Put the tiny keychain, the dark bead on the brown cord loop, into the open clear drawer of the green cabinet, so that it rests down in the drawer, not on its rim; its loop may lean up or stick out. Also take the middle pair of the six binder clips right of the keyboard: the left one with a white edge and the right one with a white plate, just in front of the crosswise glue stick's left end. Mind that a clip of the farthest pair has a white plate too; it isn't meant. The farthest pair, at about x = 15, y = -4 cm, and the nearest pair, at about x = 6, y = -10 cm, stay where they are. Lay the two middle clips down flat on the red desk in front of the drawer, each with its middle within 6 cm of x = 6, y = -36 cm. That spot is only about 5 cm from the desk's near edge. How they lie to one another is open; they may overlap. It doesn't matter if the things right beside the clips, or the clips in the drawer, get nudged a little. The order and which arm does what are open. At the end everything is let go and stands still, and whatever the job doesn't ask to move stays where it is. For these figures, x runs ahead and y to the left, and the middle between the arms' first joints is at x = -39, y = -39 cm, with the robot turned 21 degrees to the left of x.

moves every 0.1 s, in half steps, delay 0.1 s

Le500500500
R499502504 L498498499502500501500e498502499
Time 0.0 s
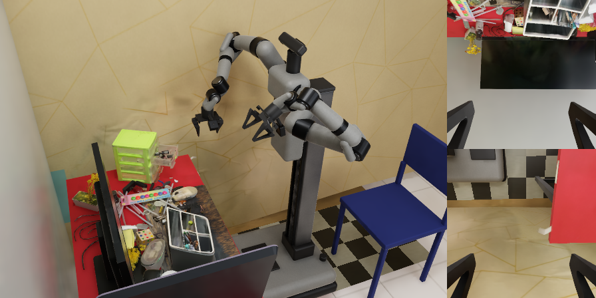C534 R479784687498600501406499466089e511696757 L521719586426560471536500407089e621733585

R499502504 L496496494508498503500e496502499
R499502504 L492492488513496505500e495504496
L489486483514494507500e493506495
L486484480518494509500e489508494
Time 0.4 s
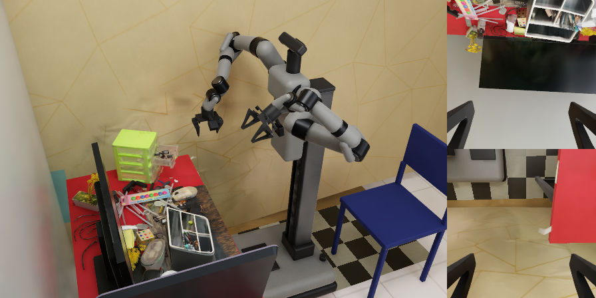C534 R479784687498600501406499466089e511696757 L519719585425561474537506407089e620734584

L484482475522494510500e488508493
L479480469523492513500e488508493
L476480466525490513500e486510493
L475480463529490513500e483510489
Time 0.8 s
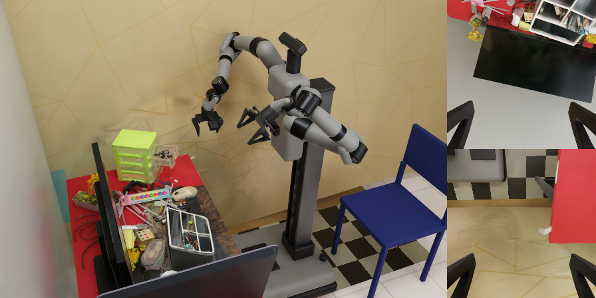C534 R479784687498600501406499466089e511696757 L515716578422560480542526413089e617735582

L475478459533488514500e479510488
L471480457536488513500e477512487
L468484454536488513500e475512487
L465484451538488514500e473512486
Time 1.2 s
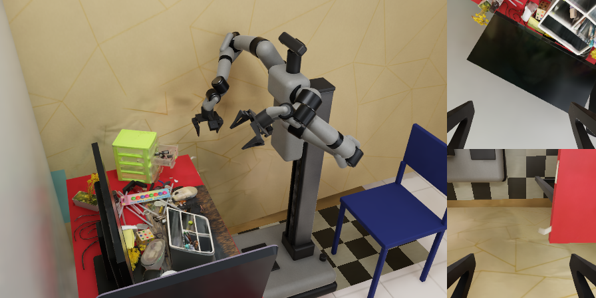C534 R479784687498600501406499466089e511696757 L509715571419558488546547425089e613737580

L463488450540488513500e471512487
L459494451541488511500e467510486
L454498451541488511500e465510485
L451504454543488510500e462510486
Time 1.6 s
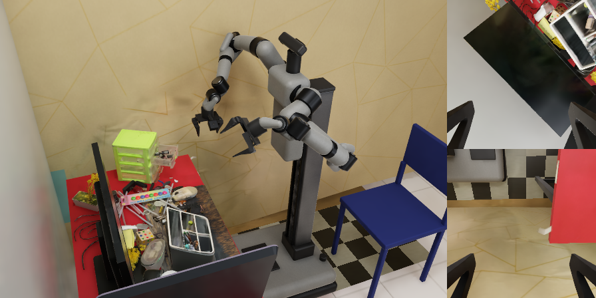C534 R479784687498600501406499466089e511696757 L499716560416555499548572450089e606740577

L447510459544488508500e461508485
L440516465544490503500e458506487
L436522470542490501500e454504485
L434526478543490499500e454504487
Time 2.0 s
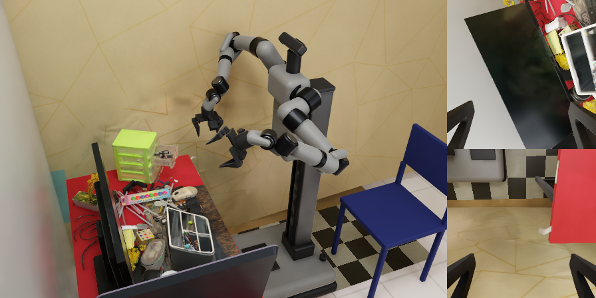C534 R479784687498600501406499466089e511696757 L488721553416553508550583477089e599741574

L431534490541492498500e453502489
L427542501539494493500e452500491
L426546511538494490500e450496490
L425548524535494487500e450494492
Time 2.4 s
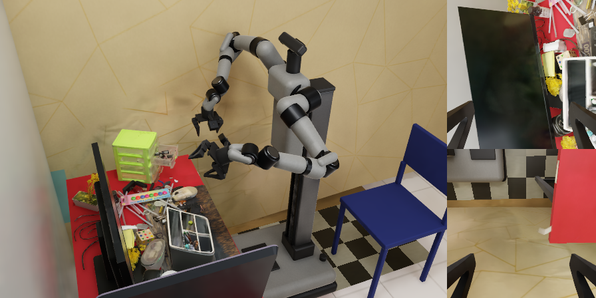C534 R479784687498600501406499466089e511696757 L474733553418554520556583506089e590742572

L427554535532496484500e449492494
L431558547528498483500e448488496
L436560553525498479500e450486496
L442562564521500478500e449482498
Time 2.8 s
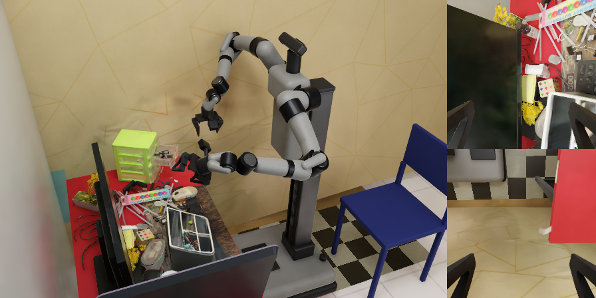C534 R479784687498600501406499466089e511696757 L458750563428561532569567527089e579739571

L451562569517500477500e451480499
L460566573512500474500e452478502
L468568574508500473500e454476504
L479566573504502472500e456476505
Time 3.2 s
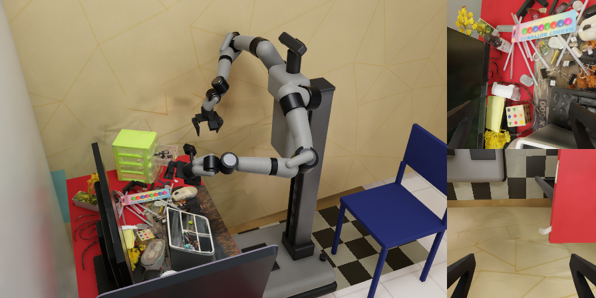C534 R479784687498600501406499466089e511696757 L451766577440570539580550532089e570736571

L490566569500502472500e457474506
L501564562495502473500e462472505
L510564555491502473500e464472506
L518562545488502474500e467470507
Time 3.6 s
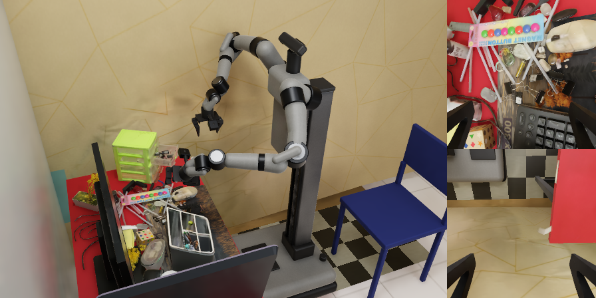C534 R479784687498600501406499466089e511696757 L452785593461584538591528530089e562730573

L523558536486502475500e469470508
L528554527483502477500e471472509
L530548517482502480500e473472509
L531544507479502482500e478472509
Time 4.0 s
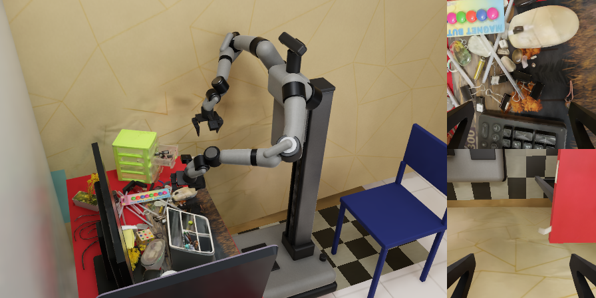C534 R479784687498600501406499466089e511696757 L459797600477593530595515526089e557726574

L534540495479502482500e479474509
L533534491480502484500e482474508
L533528487480500486500e485476507
L530522483481500489500e486478508
